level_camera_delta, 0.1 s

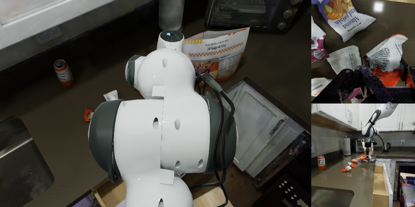R 45 835 578, 0 100 1, -72 1 -69, 45. Camera 911, 0 83 56, 100 0 0

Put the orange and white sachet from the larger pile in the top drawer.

R505492489498500500460
